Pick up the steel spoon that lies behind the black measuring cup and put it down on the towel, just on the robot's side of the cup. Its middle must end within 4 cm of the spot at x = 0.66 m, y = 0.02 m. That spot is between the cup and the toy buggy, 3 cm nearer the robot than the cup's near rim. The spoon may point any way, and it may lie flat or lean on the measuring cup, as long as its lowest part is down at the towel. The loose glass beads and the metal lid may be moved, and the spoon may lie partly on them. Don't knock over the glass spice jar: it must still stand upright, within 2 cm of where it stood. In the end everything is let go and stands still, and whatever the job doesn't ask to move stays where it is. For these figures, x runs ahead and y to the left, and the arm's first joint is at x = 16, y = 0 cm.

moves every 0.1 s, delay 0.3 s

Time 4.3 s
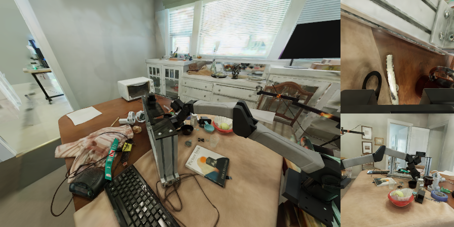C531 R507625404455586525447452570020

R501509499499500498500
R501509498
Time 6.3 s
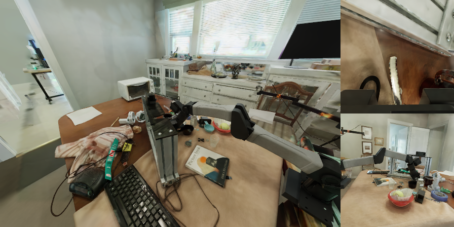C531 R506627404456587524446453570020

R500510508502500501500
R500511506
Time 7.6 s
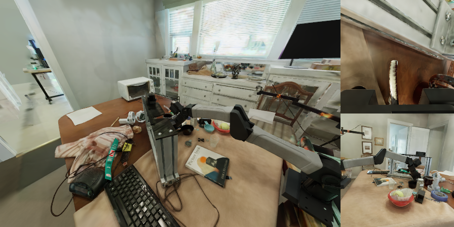C531 R503628407451583528448447567019

R505504501499501498490
R505503502499501499490
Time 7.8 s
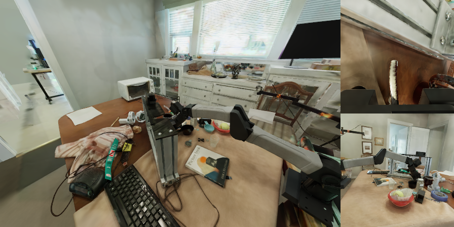C531 R503628407451583528448447567015

R504502503500501500490
R504503502
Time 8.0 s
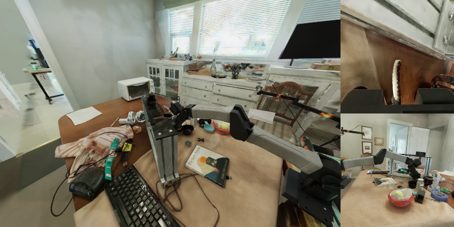C531 R503629406452583528447447567010

R505503501
R505503500
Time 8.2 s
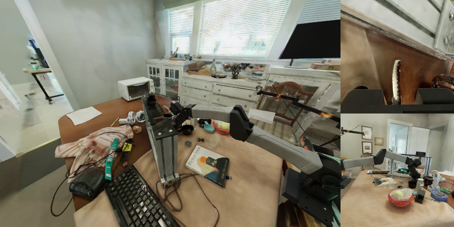C531 R503629406452583528447447567010

R505503500
R504496501
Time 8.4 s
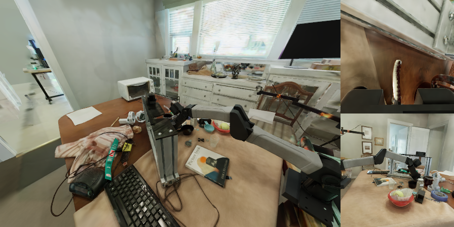C531 R503629407451583528447447566010

R503489503500501500490
R498473506503501504490
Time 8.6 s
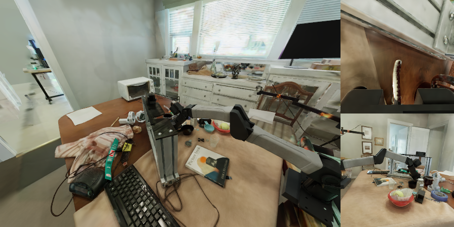C531 R503629407451583528447447566010

R495459509505501506490
R495445509506501507490
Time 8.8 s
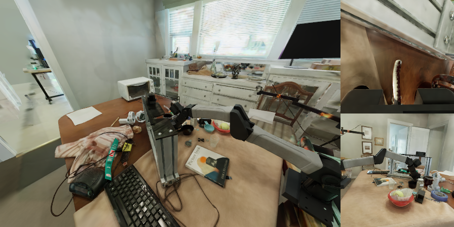C531 R503629406452583527447448567010

R492429511507501509490
R493430510507501509490
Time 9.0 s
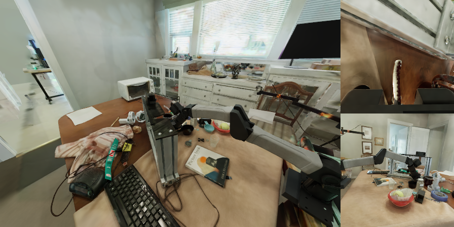C531 R503629406452583527447448567010

R491431512508502510490
R490437513509502510490
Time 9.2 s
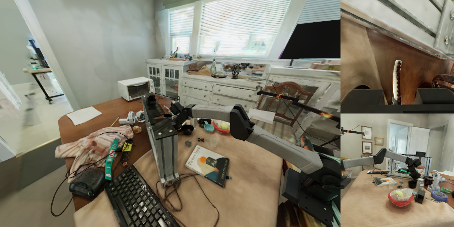C531 R503628406452583527447448567010

R488436512509501511490
R488436512509501511490
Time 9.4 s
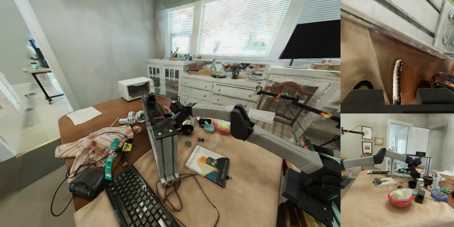C531 R504627406453584526446449567010

R489436512509501510490
R490439511508501509490
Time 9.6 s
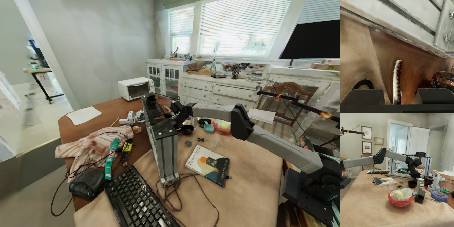C531 R504627406453584526447449568010

R491447509507501508490
R492460507506500507490
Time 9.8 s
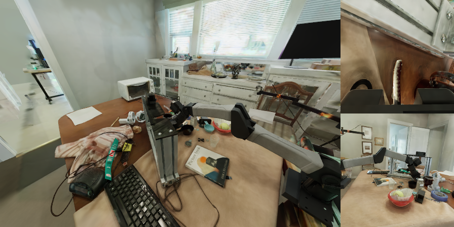C531 R504626406452583527447448567010

R495474504504500504490
R498490501
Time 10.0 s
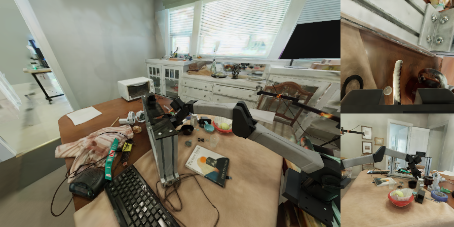C531 R503620408450581530449445566010

R501506499
R501512498
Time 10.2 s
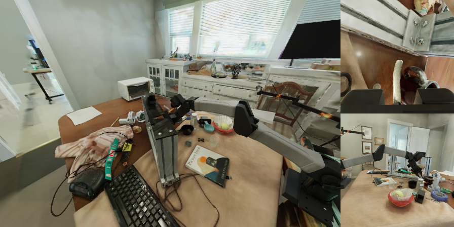C531 R501612409446578533452440564010

R500512499
R500514499
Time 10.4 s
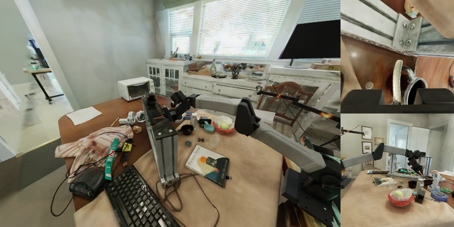C531 R501608409445576534453438563010

R500514499
R501514499
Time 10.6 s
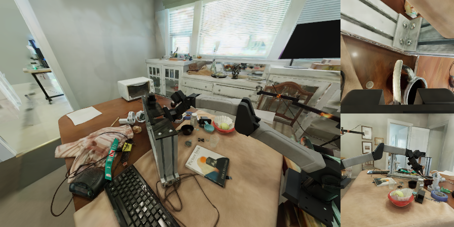C531 R501608409445576534453438563010

R500513499
R501511499
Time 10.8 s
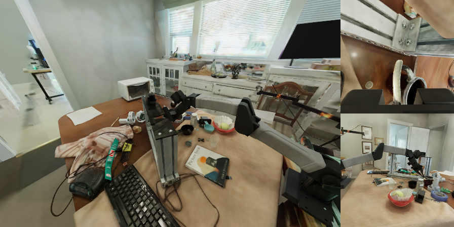C531 R501608410445576534453438563010

R500507499
hold
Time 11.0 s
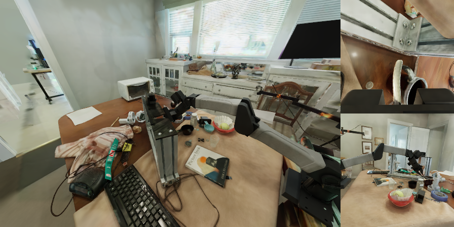C531 R501609410445576534453438563010

hold
hold
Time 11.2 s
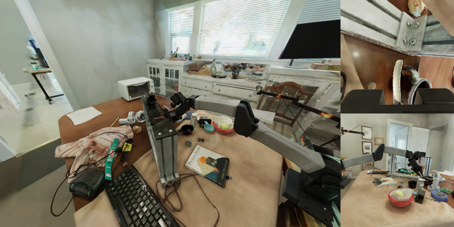C531 R501611409446577534452439564010

R496489497501499502490
R492478495502498503490
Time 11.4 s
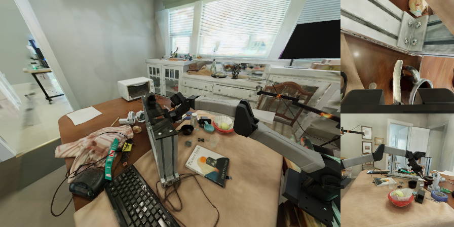C531 R501611409446577533452439564010

R494476488
R497472483501499502490
R505475476499499499490
R509472472498499499490
R513469469498498499490
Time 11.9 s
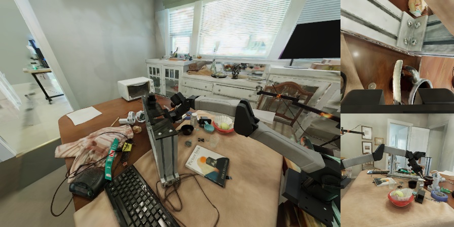C531 R502612409446578533452440564010

R518469468498497499490
R522472466498495499490
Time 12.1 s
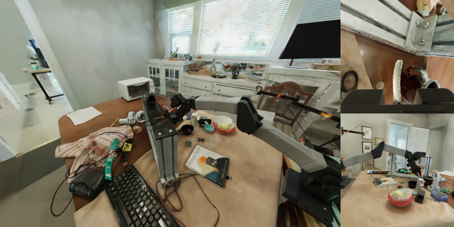C531 R504613406449580531450443565010

R524475464497494499490
R515478472498494501490
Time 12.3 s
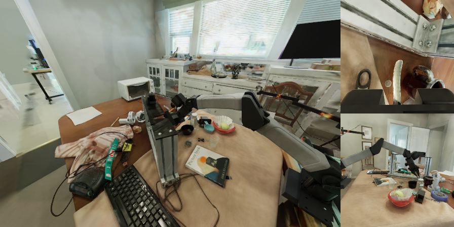C531 R506612402451582529448445566010

R516479472498493501490
R521481469498492501490
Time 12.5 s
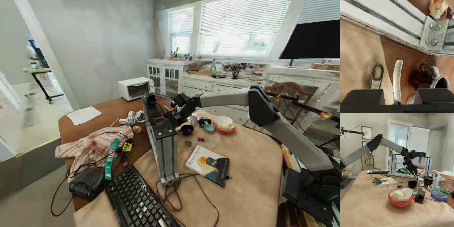C531 R512611397453584527446449567010

R521481470497492501490
R521487475497492501490
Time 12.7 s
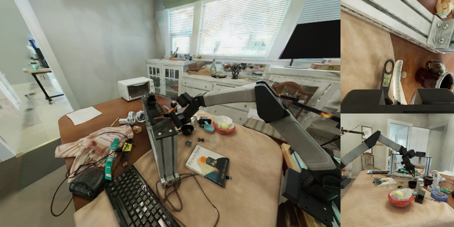C531 R515610393455586525444451567010

R523495477497493500490
R522500478497494500490
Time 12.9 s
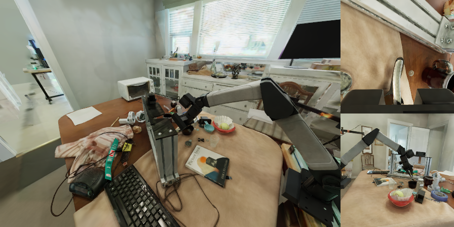C531 R520610389456587522441454567010

R522508483498495501490
R521511489499495502490
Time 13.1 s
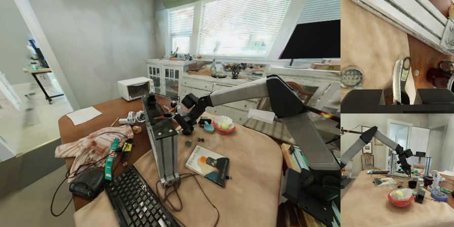C531 R523610386457588519439456566010

R517506491499496502490
R512505493499497503490
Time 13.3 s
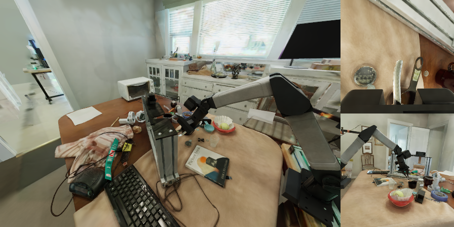C531 R527613382458589516437459565010

R505503495500497504490
R504503495500497504490
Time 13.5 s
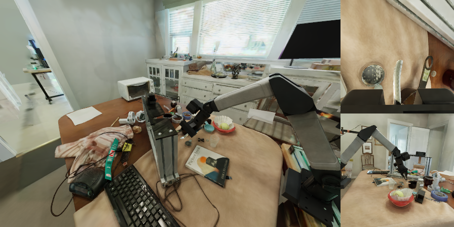C531 R530618381459590515435460565010

R505504494499498503490
R505506494499498502490
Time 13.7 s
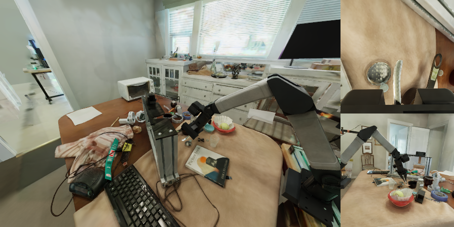C531 R532621381459590515435460565010

R505507493
R504508493
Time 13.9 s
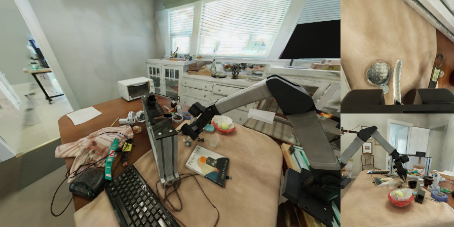C531 R532622381458589515435458564010

R505508492498498501490
R505510492498498500490
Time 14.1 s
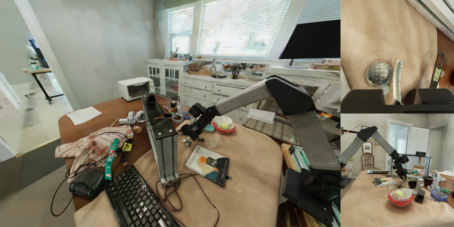C531 R532622382457589516436457564010

R506513492497498500490
R506515492497498500490
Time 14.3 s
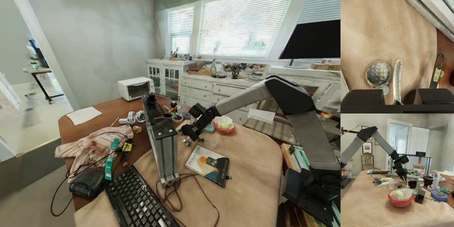C531 R531623382456588517436456563010

R507515491497498499490
R508515490496498499490
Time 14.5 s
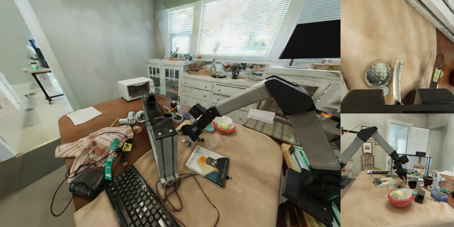C531 R531623382456588517436456563010

R507512491496498499490
R506511492497498499490
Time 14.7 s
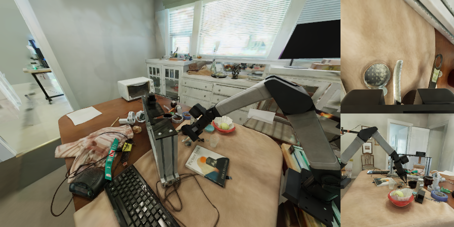C531 R531623382455588517436455563010

R506510492497499499490
R506509492497499499490
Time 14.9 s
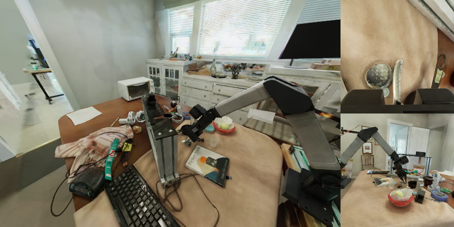C531 R531624382455588517436456563010

R505508493497499500490
R503505495
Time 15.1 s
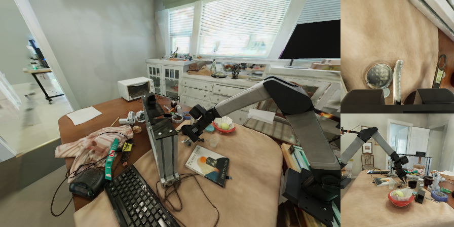C531 R531625382456588517436456563010

R502502497
R501500498
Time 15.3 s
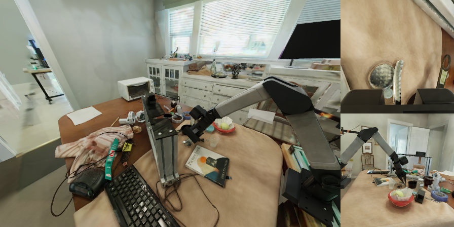C531 R532626381456588515436457563010

hold
hold
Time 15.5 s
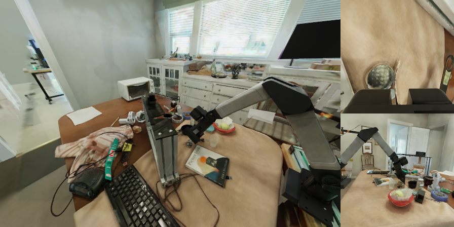C531 R533627380456589514435457563001

hold
R500499499500500500525
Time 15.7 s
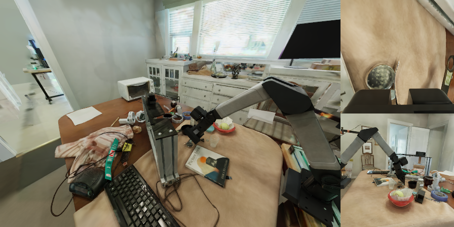C531 R533627380456589514435458563001

R500499499500500500525
R500499499500500500519
R503501497
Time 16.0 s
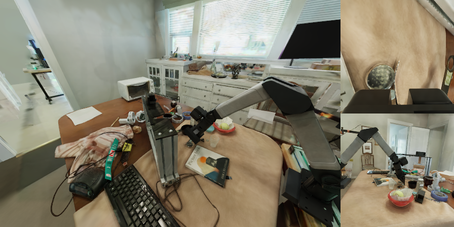C531 R533627380456589514435458563004

R503501497
R502500498
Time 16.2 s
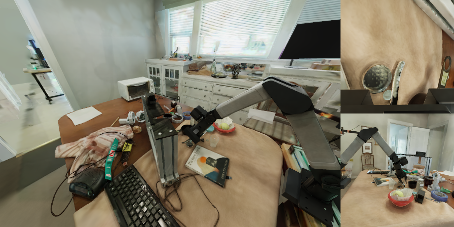C531 R532626381454588515435456562026

hold
R501499499
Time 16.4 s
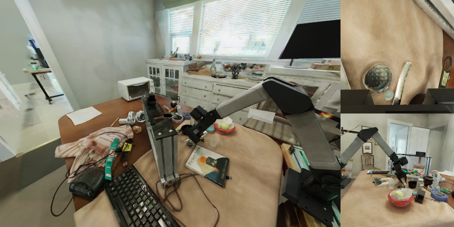C531 R532626381454588515435456562025

R501498499
R501496500
R501489500
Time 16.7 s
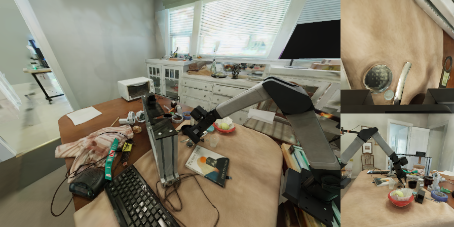C531 R532626380455588514435456562025

R500481500
R500464499
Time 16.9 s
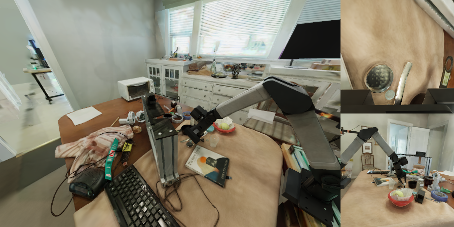C531 R532626380455588514435457562025

R498447501503500503500
R494427505507500506500
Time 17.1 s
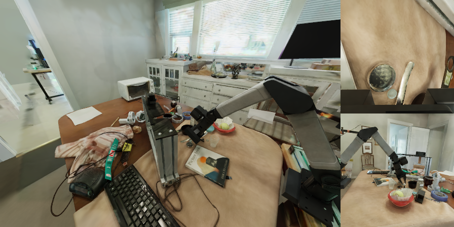C531 R534626379457589512434459563024

R492413508509499509500
R486427513510499510500
